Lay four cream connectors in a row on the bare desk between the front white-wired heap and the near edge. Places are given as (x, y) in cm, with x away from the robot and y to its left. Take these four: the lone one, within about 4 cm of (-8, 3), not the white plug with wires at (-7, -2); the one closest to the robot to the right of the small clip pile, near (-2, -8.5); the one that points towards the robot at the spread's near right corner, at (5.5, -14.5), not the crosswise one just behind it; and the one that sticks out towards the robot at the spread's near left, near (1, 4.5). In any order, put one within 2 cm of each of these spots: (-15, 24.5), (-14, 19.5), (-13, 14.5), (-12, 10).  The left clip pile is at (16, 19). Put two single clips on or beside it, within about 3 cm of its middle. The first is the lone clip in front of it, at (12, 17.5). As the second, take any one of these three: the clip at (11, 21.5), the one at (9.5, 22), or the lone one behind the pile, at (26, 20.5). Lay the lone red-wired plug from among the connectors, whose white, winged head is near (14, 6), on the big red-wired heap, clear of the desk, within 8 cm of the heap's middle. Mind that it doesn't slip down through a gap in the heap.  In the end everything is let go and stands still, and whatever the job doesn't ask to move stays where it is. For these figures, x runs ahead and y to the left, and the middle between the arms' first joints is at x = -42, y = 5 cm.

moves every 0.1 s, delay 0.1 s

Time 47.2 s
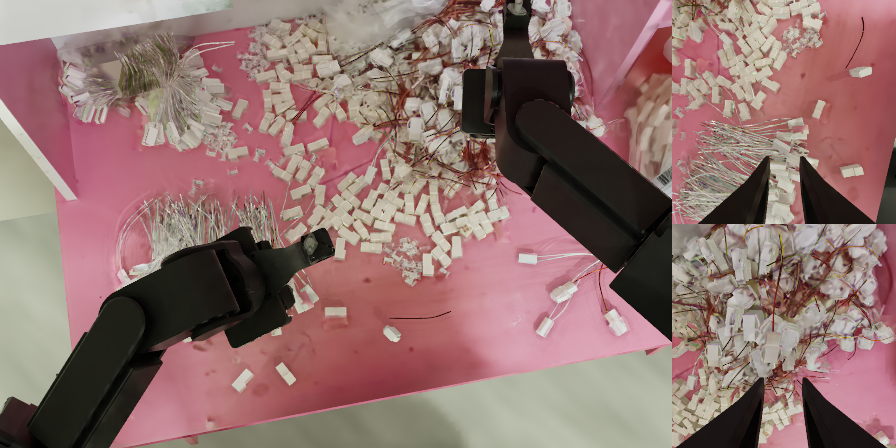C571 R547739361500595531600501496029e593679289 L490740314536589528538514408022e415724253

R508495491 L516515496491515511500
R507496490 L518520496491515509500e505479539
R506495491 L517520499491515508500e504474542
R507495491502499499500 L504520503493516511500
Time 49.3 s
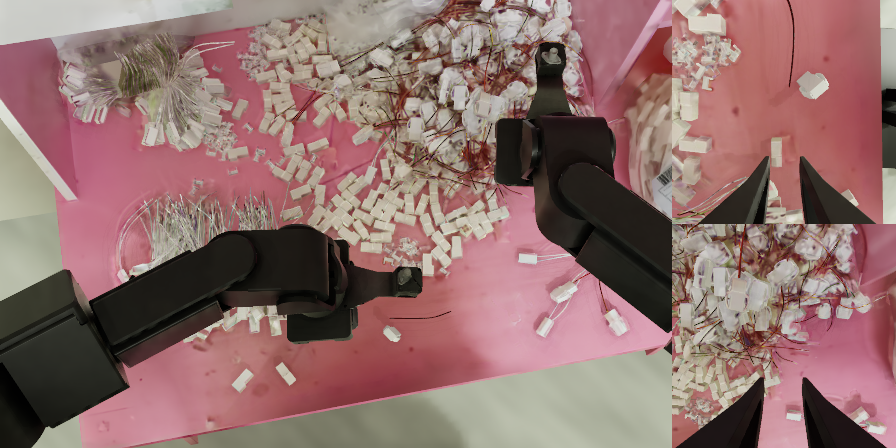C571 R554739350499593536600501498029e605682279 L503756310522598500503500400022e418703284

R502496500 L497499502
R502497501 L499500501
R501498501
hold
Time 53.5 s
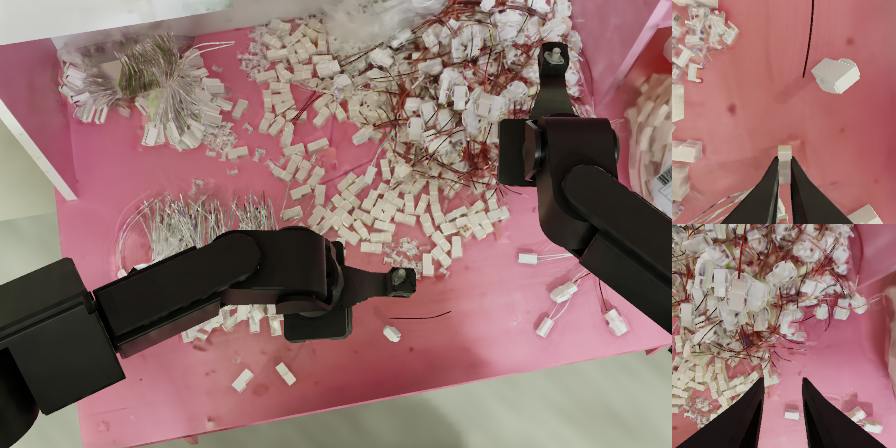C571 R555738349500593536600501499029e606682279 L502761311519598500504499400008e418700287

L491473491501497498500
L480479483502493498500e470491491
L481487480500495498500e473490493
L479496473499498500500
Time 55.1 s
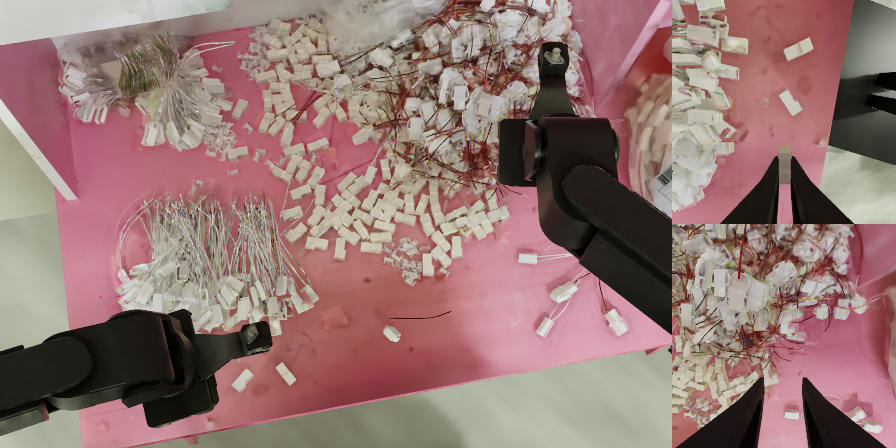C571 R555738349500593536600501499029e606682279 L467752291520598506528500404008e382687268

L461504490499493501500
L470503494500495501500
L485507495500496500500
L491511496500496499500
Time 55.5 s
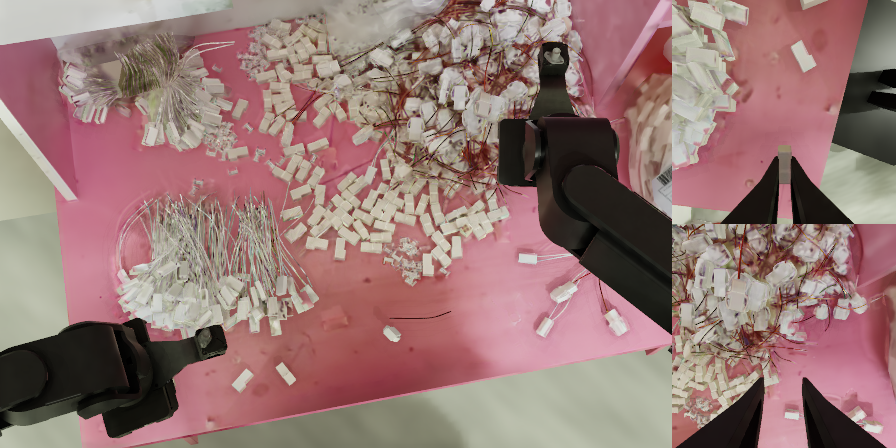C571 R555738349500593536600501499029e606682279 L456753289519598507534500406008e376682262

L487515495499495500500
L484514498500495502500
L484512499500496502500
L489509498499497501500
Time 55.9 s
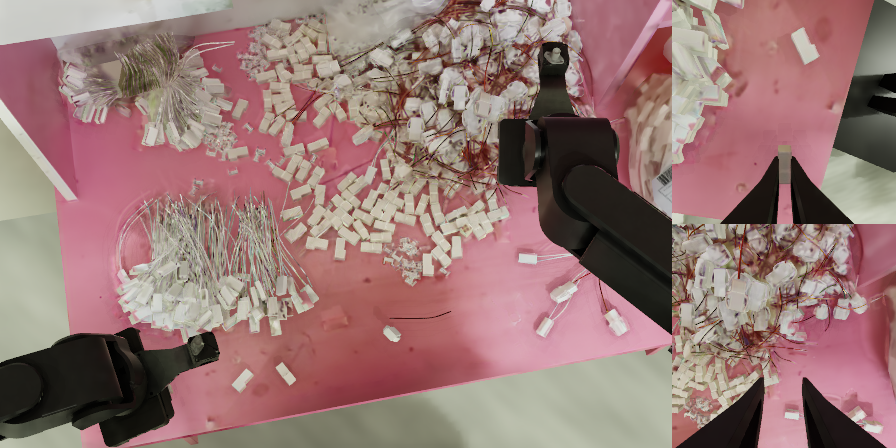C571 R555738349500593536600501499029e606682279 L455757288521597508537500407008e375683259

L491509498
L493510499
L494509499
L496509499
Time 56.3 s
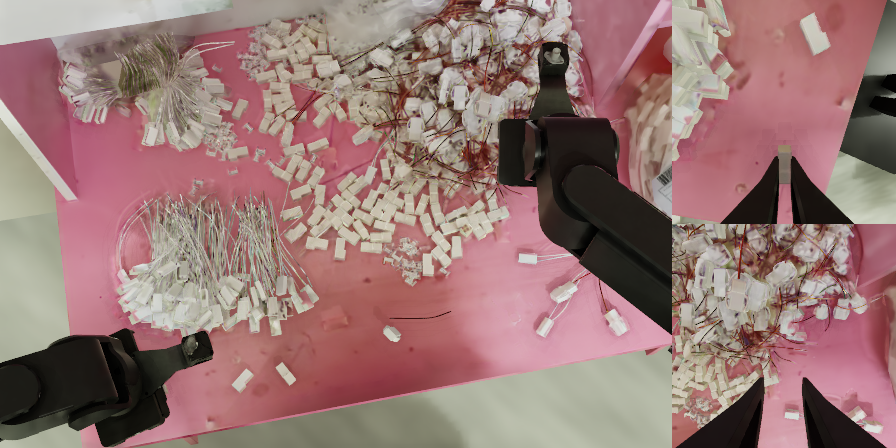C571 R555738349500593536600501499029e606682279 L453759288520598509539500408008e375683259

L498508498
L498508497
L499508496
L499507496
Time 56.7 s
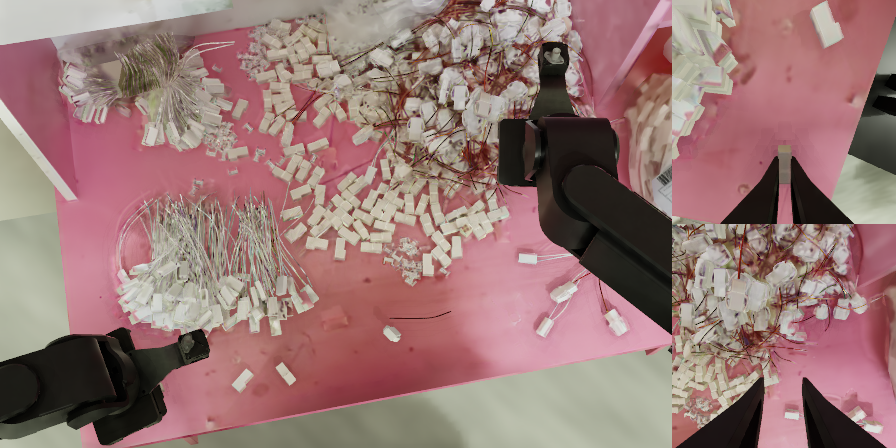C571 R555738349500593536600501499029e606682279 L452761289520598509540501408008e375683258

L500506496
L501504496
L501504496
L501504496
L501504496
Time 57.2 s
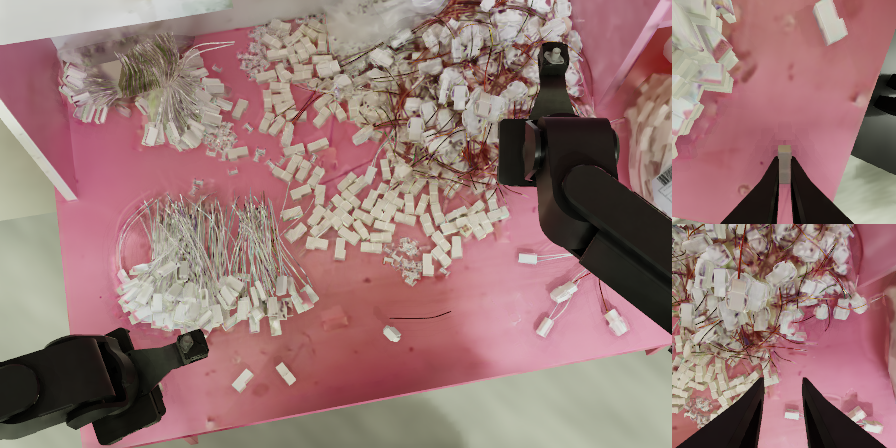C571 R555738349500593536600501499029e606682279 L451761289519598509540501408008e375684258

L501503497
L501502499
L502501500
hold
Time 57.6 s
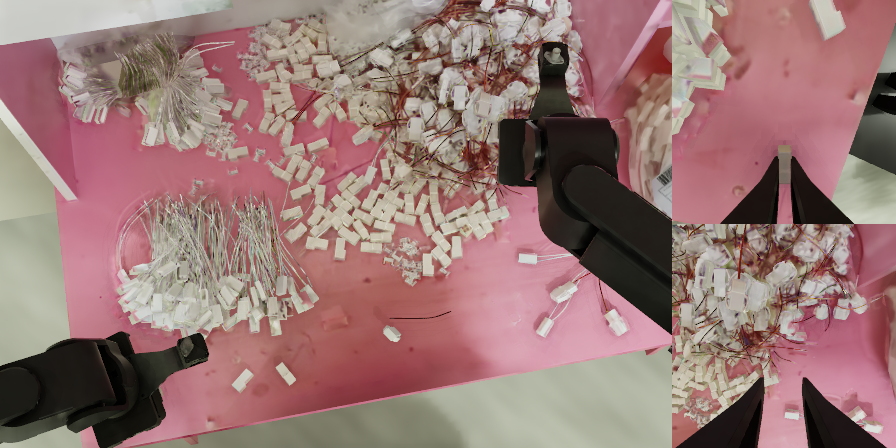C571 R555738349500593536600501499029e606682279 L451762288519598509540500408008e375684258

hold
hold
L500500500500500500520
L500499500500500500520
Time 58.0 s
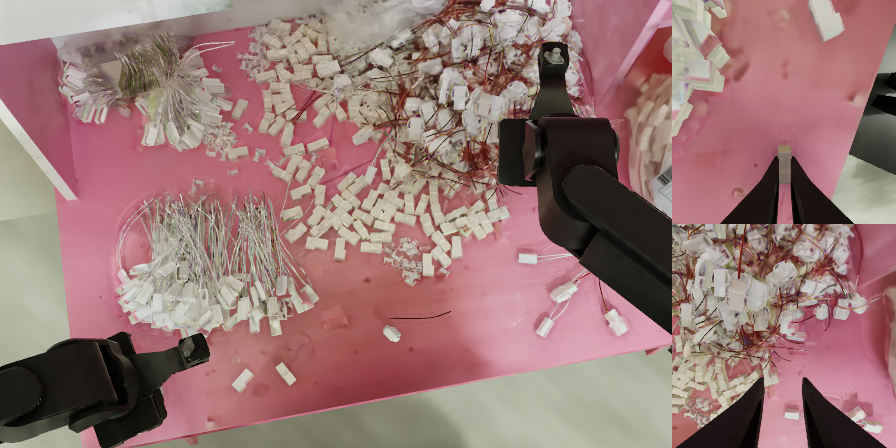C571 R555738349500593536600501499029e606682279 L452762288519598509540500408011e375684258

L500495502500500500513
L500490504
L501481505
L500475505
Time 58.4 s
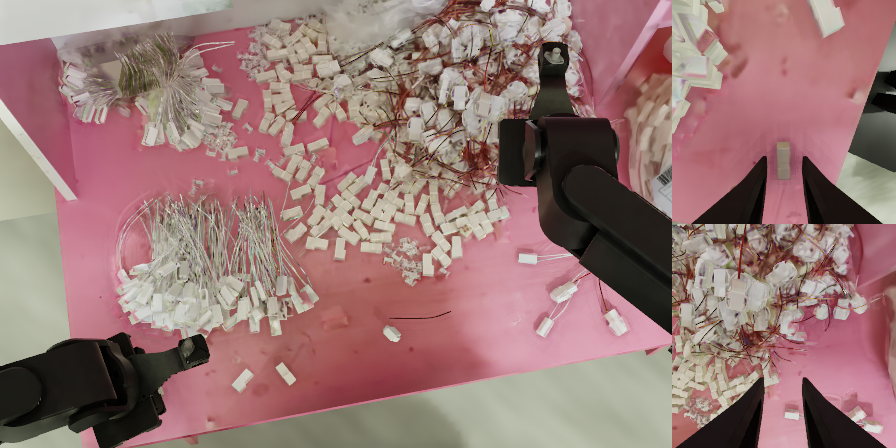C571 R555738349500593536600501499029e606682279 L451762287518598507540499408027e375684258

L507465510503492499500
L509461511503483500500
L525468509502483498500
L538478507502486496500
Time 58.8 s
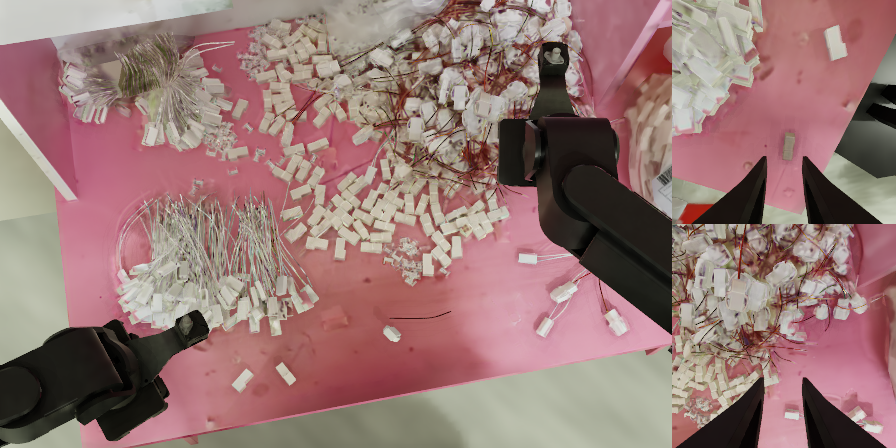C571 R555738349500593536600501499029e606682279 L452753290514598511555501417027e376685259

L540486504501492495500
L536491502500491497500
L533495507501485499500
L536496504501490497500
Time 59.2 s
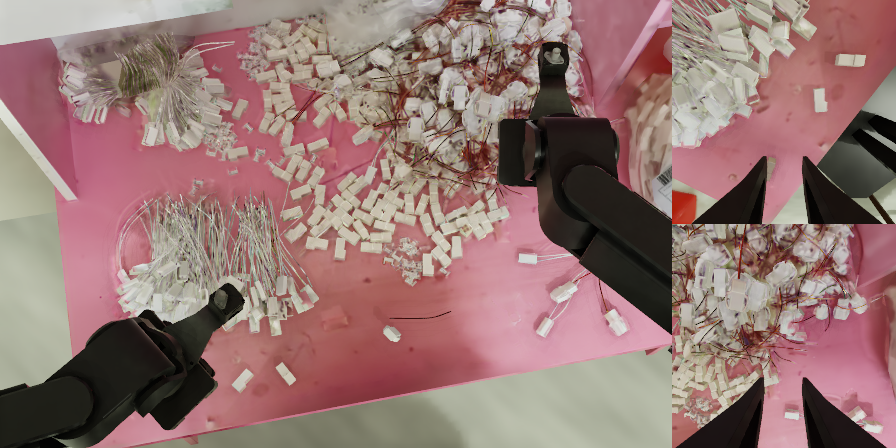C571 R555738349500593536600501499029e606682279 L465749293512598515571502429027e385694264

L536498503500490497500e533515524
L530499506500485500500e536510529
L530497508501491501500
L534495513501491499500
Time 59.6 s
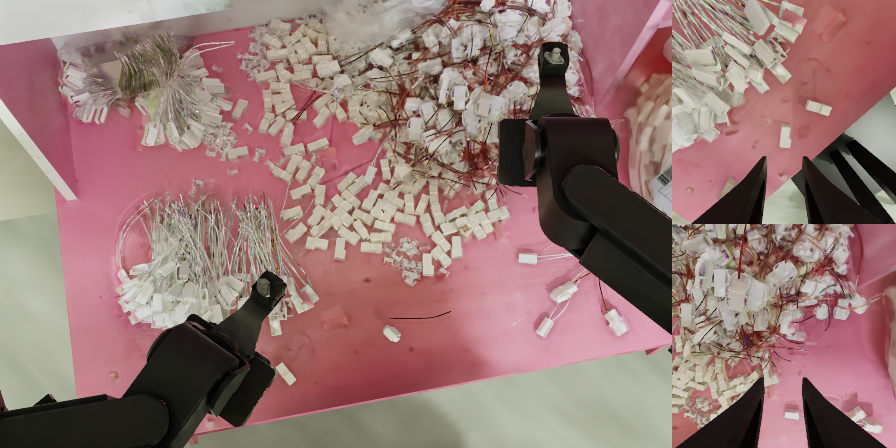C571 R555738349500593536600501499029e606682279 L478749293512598517583500444027e399702272

L528498516501486500500e539501530
L526498517501489500500e535493532
L523495524501490501500
L518498530500485501500
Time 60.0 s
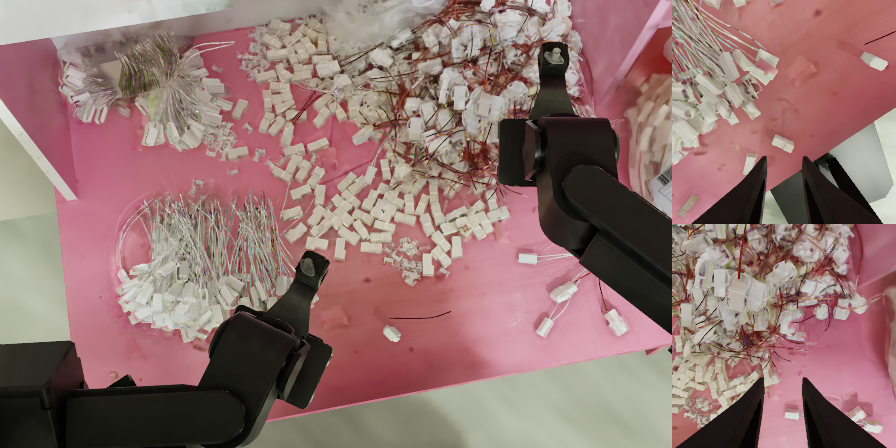C571 R555738349500593536600501499029e606682279 L490748297510598519591499459027e414704281

L516499528501488501500
L511496534502488500500e521484523
L504495541502484500500e518479524
L502492540504488502500
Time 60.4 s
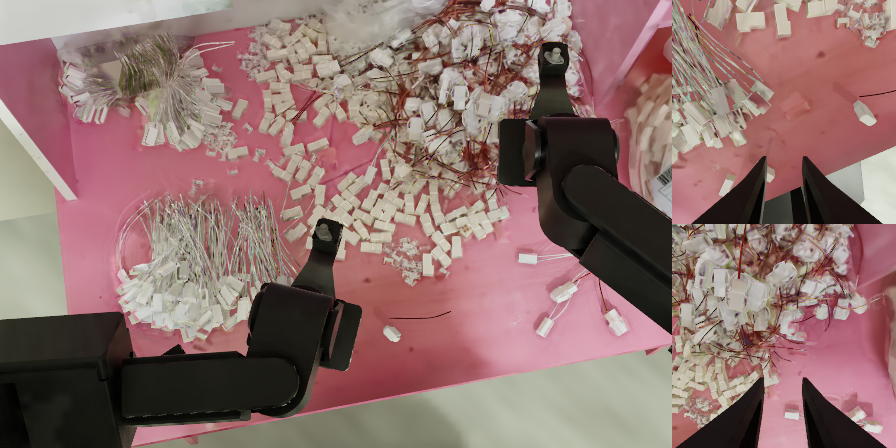C571 R555738349500593536600501499029e606682279 L496749306506598518597498477027e424703287

L504496535501487501500
L503500536499484500500
L502499535500486500500
L501501530501486500500e515490511
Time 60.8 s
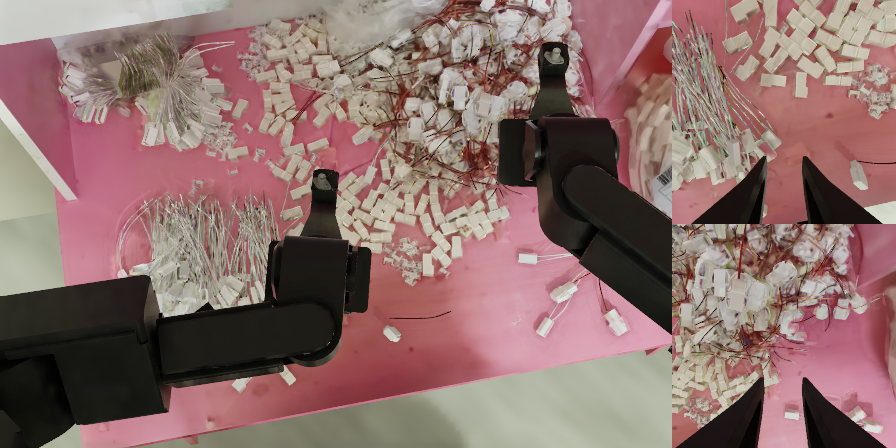C571 R555738349500593536600501499029e606682279 L498750318501598520600500495027e431701291

L500505524501485500500e514493509
L500504524502488501500
L501503514500493500500
L502503508500496499500
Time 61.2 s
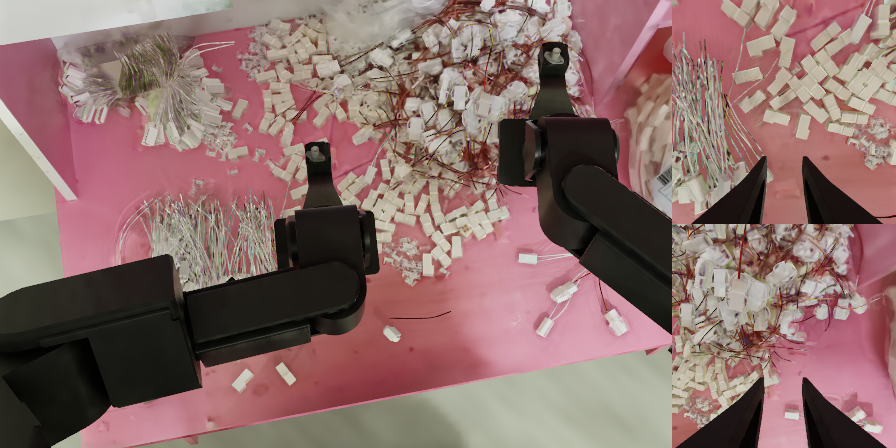C571 R555738349500593536600501499029e606682279 L499753326497598521599500511027e437700293

L504506503
L505506499
L505505499e505500501
L504504501e504499501
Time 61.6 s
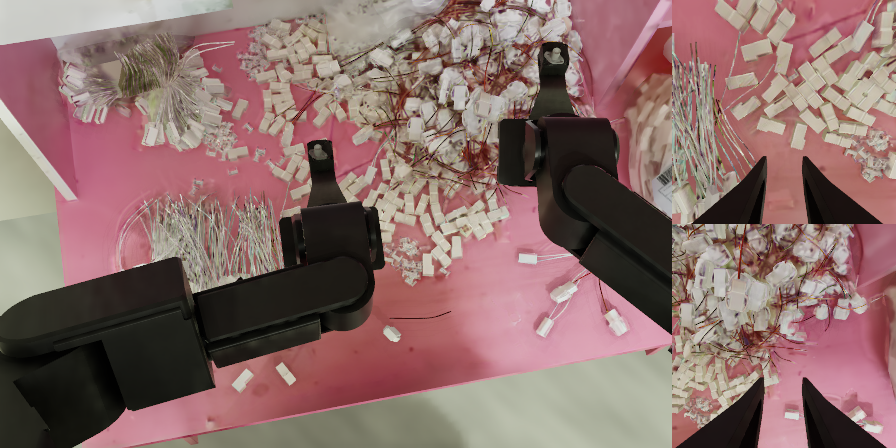C571 R555738349500593536600501499029e606682279 L500755327497598521599500514027e439702292

L502500503
L503501502
L502502502
L502504501
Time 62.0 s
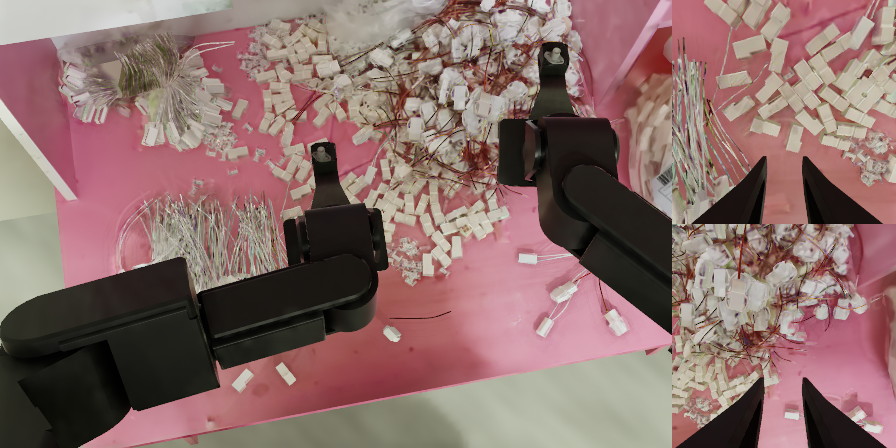C571 R555738349500593536600501499029e606682279 L501756327497598522599500514027e440702292

L502503500
hold
hold
L501499501
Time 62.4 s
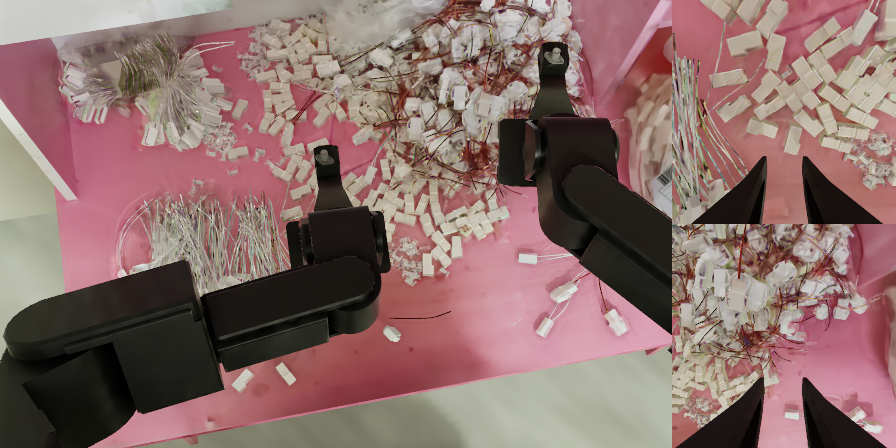C571 R555738349500593536600501499029e606682279 L502758327497598521599500514027e441703291

L500499501
hold
hold
hold
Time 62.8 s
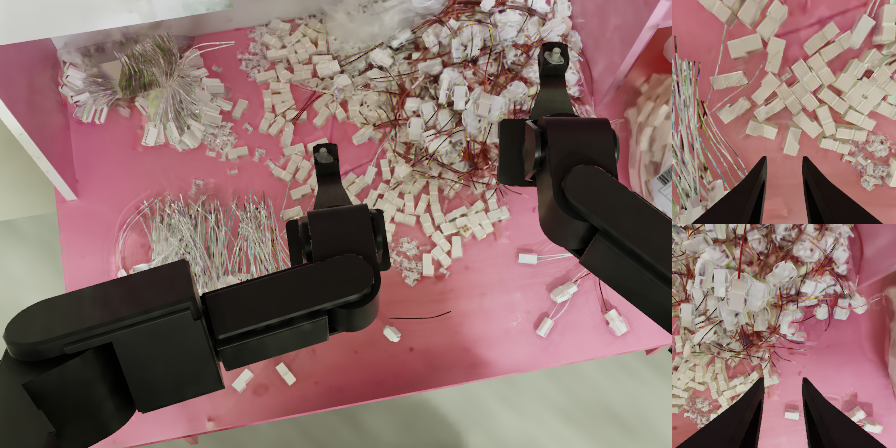C571 R555738349500593536600501499029e606682279 L502757328497598521599499514027e441703291

L503503499499498500500
L505507498
L505506498
L501506498
L498506501
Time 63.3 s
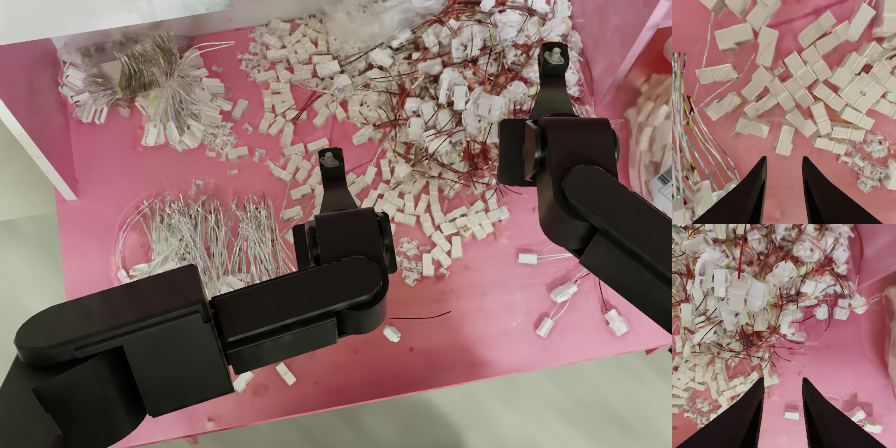C571 R555738349500593536600501499029e606682279 L503759327497598521599499515027e443704290

L499506500
L500506500
L501505501
L501504502e504507494
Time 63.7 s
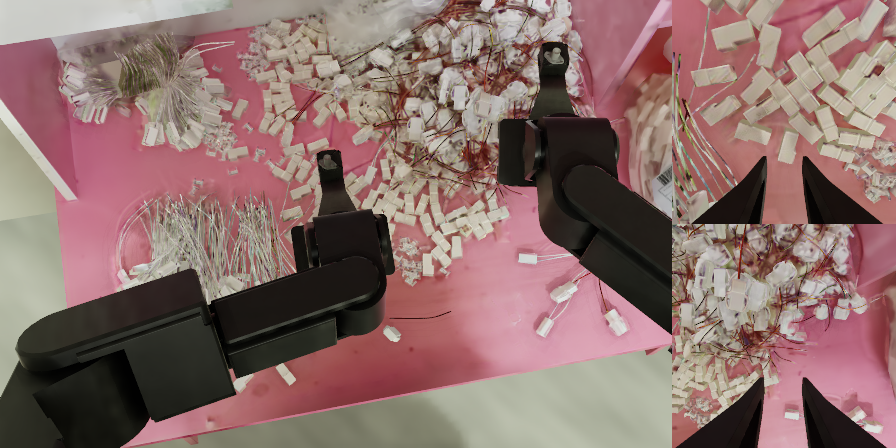C571 R555738349500593536600501499029e606682279 L503761327497598521599500516027e443705289

L501504501e504507494
L501505499
L500502499
hold
